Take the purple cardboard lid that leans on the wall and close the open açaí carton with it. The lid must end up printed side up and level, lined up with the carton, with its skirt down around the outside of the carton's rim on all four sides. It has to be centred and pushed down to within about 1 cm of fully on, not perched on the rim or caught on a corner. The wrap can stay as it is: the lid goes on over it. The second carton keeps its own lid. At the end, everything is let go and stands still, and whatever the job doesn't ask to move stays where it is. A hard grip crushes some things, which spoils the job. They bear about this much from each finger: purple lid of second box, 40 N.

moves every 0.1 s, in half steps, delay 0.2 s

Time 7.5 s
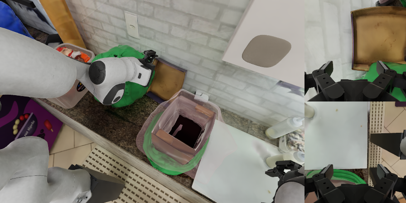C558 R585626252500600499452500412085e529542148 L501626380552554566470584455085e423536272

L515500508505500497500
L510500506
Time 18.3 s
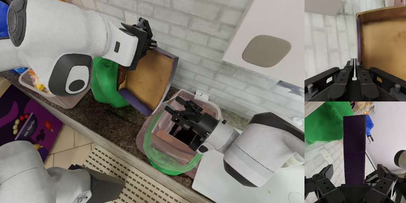C558 R514608319423497564446450432085e549534188 L500576352559554559465584458003e384539235

R486502513
R489500510
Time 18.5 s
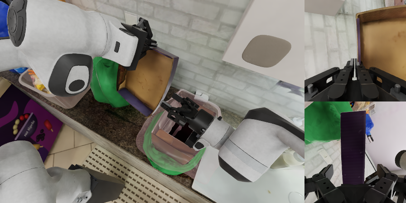C558 R511607321423497563446450432085e549534189 L500576352559554559465584458003e384539235

R488500508
R485502511
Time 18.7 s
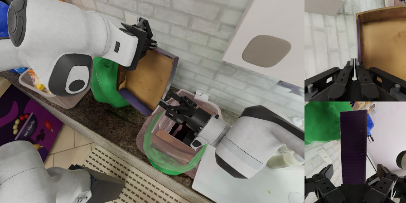C558 R510607323423497564446450432085e548534191 L500576352559554559465584458003e384539235

R486502513
R489500510
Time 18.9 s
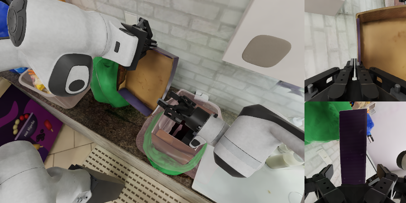C558 R509607323423497564446450432085e548534191 L500576352559554559465584458003e384539235

R488500508
R490500507
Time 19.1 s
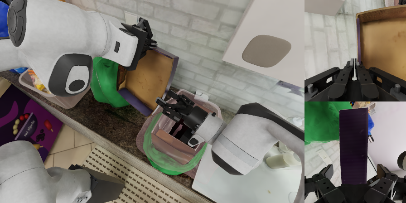C558 R508607325423497564446450432085e548534192 L500576352559554559465584458003e384539235

R494502505500500500460
R497502504500500500460
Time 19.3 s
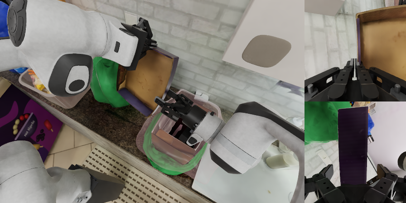C558 R507607325423497564446450432085e548534193 L500576352559554559465584458003e384539235

R500500500500500500460
R500500500500500500460
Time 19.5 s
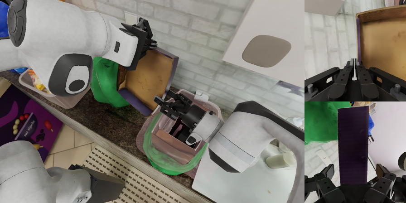C558 R506607326423497564446450432077e548534193 L500576352559554559465584458003e384539235

R500500500500500500460
R500500500500500500460
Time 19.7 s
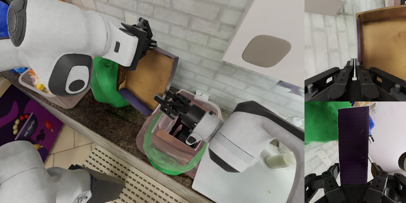C558 R506607326423497564446450432063e548534193 L500576352559554559465584458003e384539235

R500500500500500500460
R500500500500500500460
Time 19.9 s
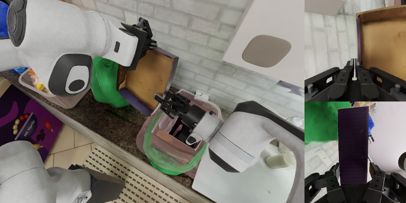C558 R506607326423497564446450432056e548534193 L500576352559554559465584458003e384539235

hold
hold
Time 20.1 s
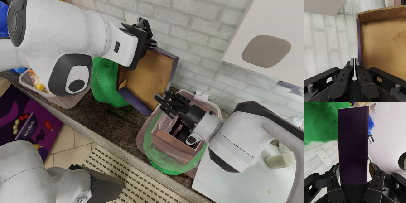C558 R506607326423497564446450432055e548534193 L500576352559554559465584458003e384539235

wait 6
L500500500500502500531
L500500500500502500531
L500500500500500500529
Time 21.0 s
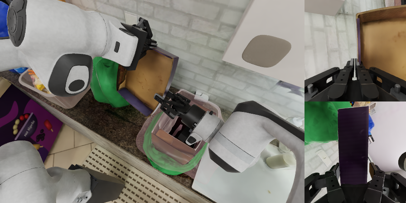C558 R506607326423497564446450432055e548534193 L500576352559554559465584458004e384539235

L499498503500500500521
L499498503500500500512
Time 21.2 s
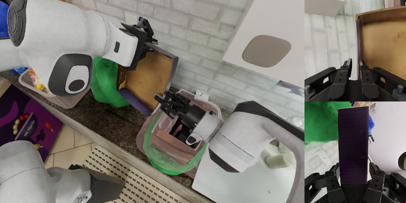C558 R506607326423497564446450432055e548534193 L500576351560554559465584458017e384539235

hold
hold
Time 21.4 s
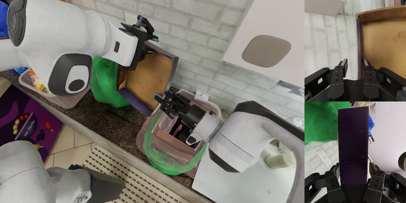C558 R506607326423497564446450432055e548534193 L500576352560554559465584458032e384539235

hold
hold
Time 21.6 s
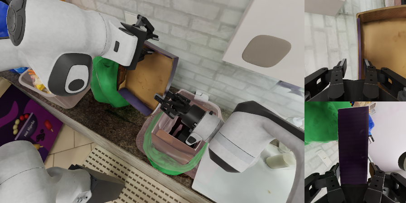C558 R506607326423497564446450432055e548534193 L500576352560554559465584458033e384540235

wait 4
L486480484
L470460470
L457444456
L471468472
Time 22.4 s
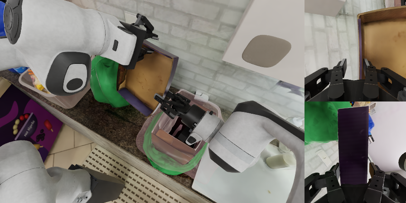C558 R506607326423497564446450432055e548534193 L498573350560554559465584458033e382541234

R502502499508500494490 L475476479499498503526
R504504498517500485490 L469470477498498501526
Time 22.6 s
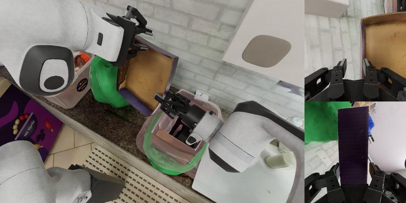C558 R506607326423497564446450432055e548534193 L494567346560554558465584458033e377544229

R505506497517500485490 L458452467498498501523
R513506494521498484490 L454468482489494505515
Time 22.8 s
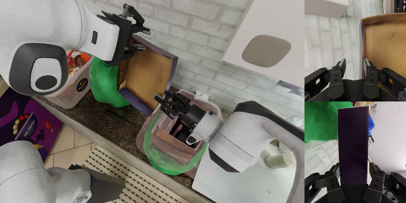C558 R506607326423497564444455430055e548534193 L492565344560555558465583458040e375546227

R517506490527498478490 L458492504481490511507
R526508485527498478490 L458498520477490513500
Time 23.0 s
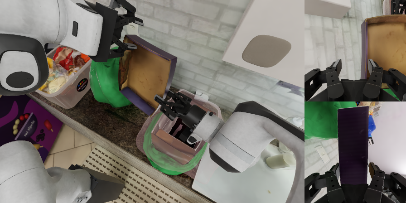C558 R507608326423497563442464427055e548534194 L487560341559556558465583456056e372549224

R526510481527500478490 L462494518476490511500
R531506477529498477490 L462500518476490511500
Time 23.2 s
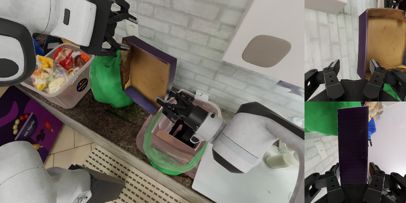C558 R509609325422497563440477424055e548534194 L483560342555563555463577448059e372549223

R535506475527498478490 L463500520477490513500
R539504475527498478490 L462500518476490511500
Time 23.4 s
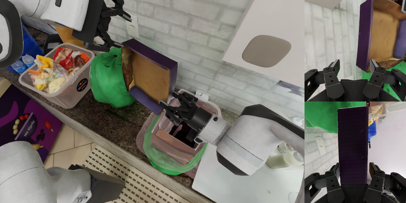C558 R511609324422497562439486422055e549534194 L480560343552568552462573442059e373548224

R539506475527500478490 L459498517476488511500
R539504471527498478490 L462506518475490512500
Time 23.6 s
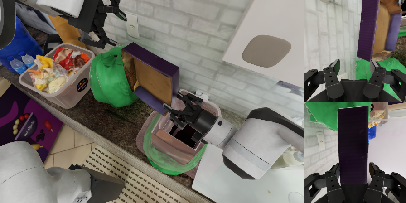C558 R516610321421497562438503421055e550534192 L475560345545576546461564433059e376546226

R541502470527498476490 L464512517473490513500
R544500472524498476490 L484538512472496506500
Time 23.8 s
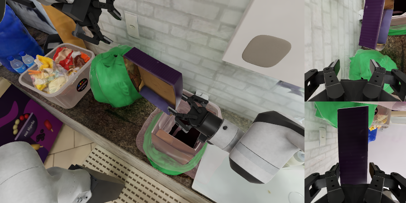C558 R520611319421498561439517422055e550534191 L471561347541582541462556427059e378544228

R541500474522498476490 L502558504474500501500
R526500481515498484490 L509552500484502499500
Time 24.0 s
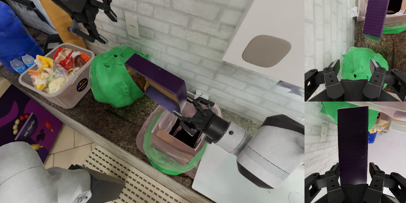C558 R524611316421499561442530424055e551534190 L467563349536587533462546420059e381542231

R523500483513498485490 L511548499488504497500
R525498482516498482490 L519550493487504495500
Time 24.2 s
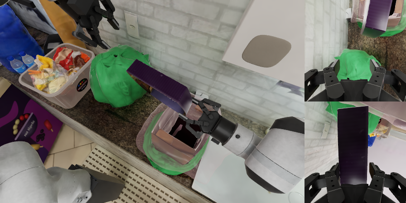C558 R528611314420501560445540427055e552534188 L468569349536590525461539417059e382540234

R531496481514498482490 L522562494487504495500
R530496479514498482490 L524562500489504494500
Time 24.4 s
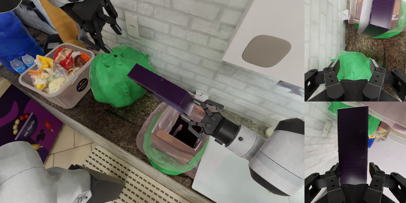C558 R530611313420502560448547429055e552534187 L469574348538590520460535415059e382540236

R526498481515496480490 L522560494486506493500
R525498484513498481490 L518560496487506495500
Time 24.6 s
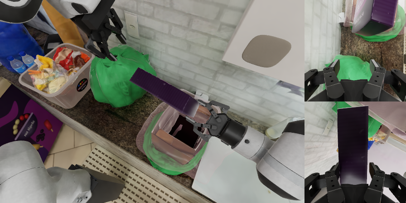C558 R534610311420504560452554431055e552534185 L472580347540591515459532415059e383539238

R528496485513498481490 L522560499489506494500
R524496484514496478490 L522560496487506495500
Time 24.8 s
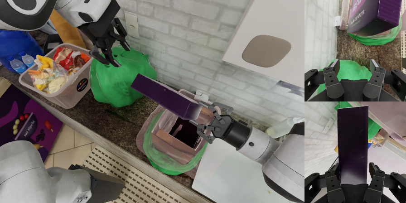C558 R537610309420507559457561434055e552534183 L474587347542590508457528414059e383539240

R524496486511496481490 L518560496487504495500
R524496489511496481490 L522560499487504495500
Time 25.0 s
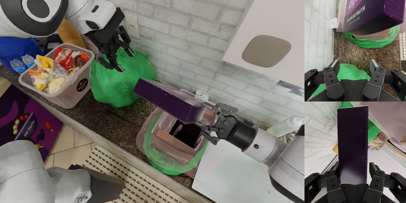C558 R539610308420510559462568437055e552533181 L477593346543590503456524414059e384538243

R522498490515494480490 L523560493487506495500
R520498491513496481490 L521560497487506495500
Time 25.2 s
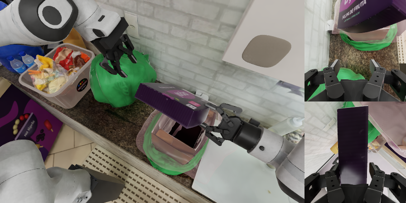C558 R542609307420513558468573440055e552533180 L479599345545589497454520413059e386537246

R519498493511496481490 L522560499489504494500
R516502492512494479490 L522560496486504493500
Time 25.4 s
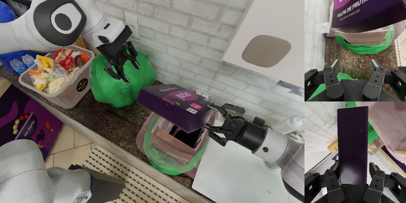C558 R544609306420515558474578443055e552533179 L481606344546588491452516414059e388536249

R517502494513494481490 L520560495487506495500
R516506497513494481490 L522560499487506495500
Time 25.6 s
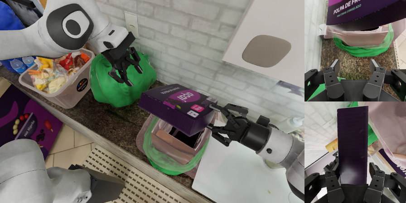C558 R546609305420518557481583447055e552533178 L483612344548587486451513414059e391535253

R512510497514494478490 L522560496487506495500
R509510500511494481490 L521558497487504495500
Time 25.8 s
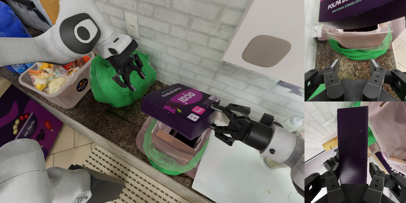C558 R548609305420521556488586451055e552533178 L486618343549585481449510414059e394535256

R505510502510494484490 L519554498488504497500
R504510503510494484490 L517544499489504496500
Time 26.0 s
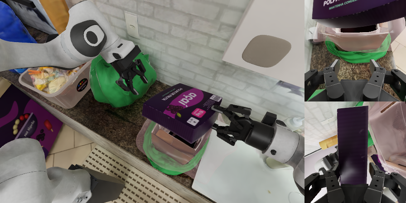C558 R549610305421525556496589455055e552533178 L488625342550583475447506415059e399534260

R504510505509496487490 L514540498489504496500
R502508504508496489490 L511534499492504497500
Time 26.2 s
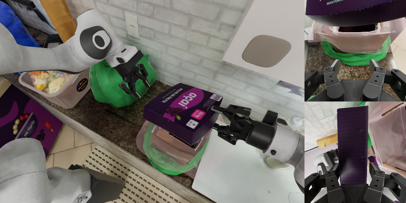C558 R549611305421527555502591459055e552533178 L490630342550581471446503416059e403534263

R502508504506496493490 L506522499495502498500
R503512505510492484490 L503510501
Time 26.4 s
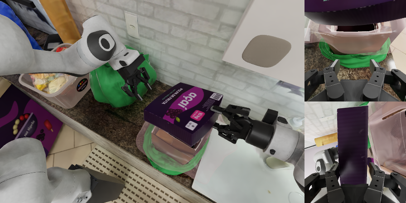C558 R549612306421528555507592462055e552533179 L492634342551580467445501417059e408534266

R503514507517490479490
R503512505512494483490
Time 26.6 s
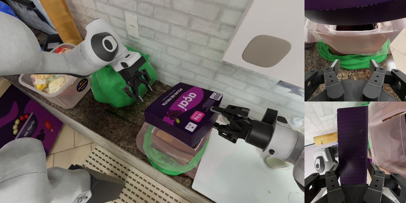C558 R550613306421529554511593465055e552533180 L492636341551579466444500417059e410534267

R502514504508496489490
R502514504508494489490
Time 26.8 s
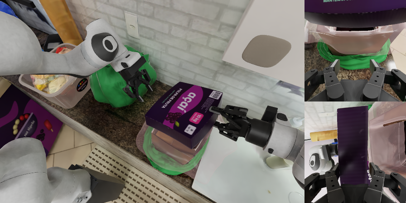C558 R550613307422532553518594470055e552533181 L492636342551579466444500417059e410534267

R503516505508492489490
R503516505507492488490
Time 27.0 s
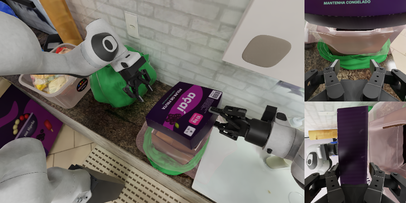C558 R550615307422533553523594475055e553533182 L492636342551579466444500417059e410534267

R502510504505496491490
hold
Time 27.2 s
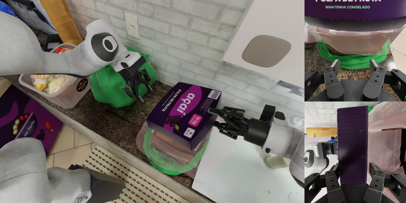C558 R550617308422535552527594478055e553534183 L492636342551579466444500417059e410534267

hold
hold
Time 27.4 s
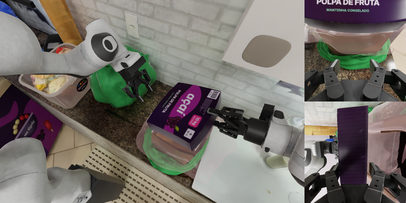C558 R551618308422536552530593480055e553534184 L492636342551579466444500417059e410534267

hold
R499514498500498500490
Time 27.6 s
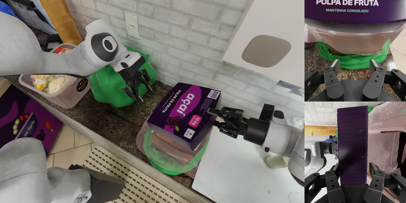C558 R551618308422536552530593480055e553534184 L492636342551579466444500417059e410534267

R502528499499496503490
R504530498
R505520502
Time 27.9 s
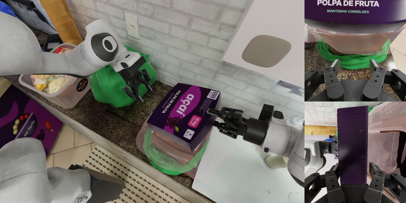C558 R550619308422536551530593480055e553534185 L492636342551579466444500417059e410534267

R503512501
R500520500
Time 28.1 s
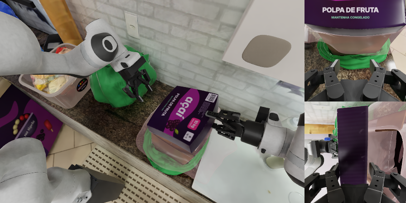C558 R551623308421536550529593480055e554534188 L492636342551579466444500417059e410534267

R501532502 L506510495
R502534504 L515520491
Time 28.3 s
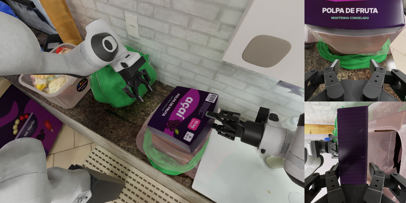C558 R551624308421536550529593480055e554534189 L492636342551579466444500417059e410534267

R502532504 L526534485
R501528502 L529538486
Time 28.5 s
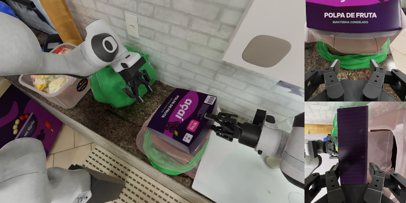C558 R551627308421536550529593480055e554534191 L493637341551579466444500417059e410534267

R502518499 L518524491
R502514499 L514516493
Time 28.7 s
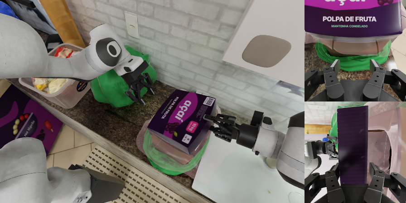C558 R551631308421536550529593480055e555535193 L495641339551579466444500417059e412535268

R503510501 L514514493500498500500
R501514502 L518522491
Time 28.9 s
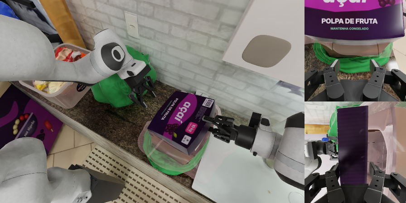C558 R551632308421536550530593480055e555535195 L497643338551579466444500417059e414535269

R501512502 L517520494
R501506502 L509508500
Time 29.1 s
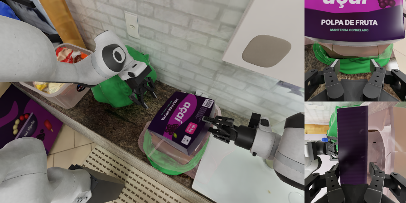C558 R551634308421536550530593480055e555535195 L498645337551579466445500417059e415535269

R501504502 L506506499
R501504502 L508508498
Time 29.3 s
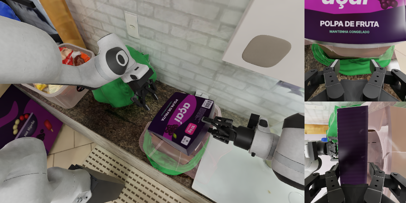C558 R551635308421536550529593480055e555535196 L499647336551579466445499417059e416535269

R501506502 L511514495
R501506502 L511514495
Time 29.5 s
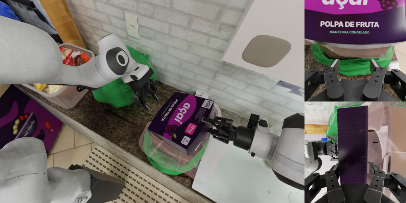C558 R551635308421536550529593480055e555535197 L500647336551579466445500416059e417535269

R501506502 L510512498
R501502502 L506506499
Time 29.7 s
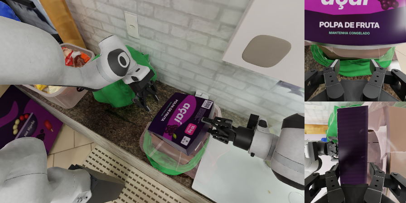C558 R551636308421536550529593480055e555536197 L501648336551579466445499417059e418535269

L503502501
hold
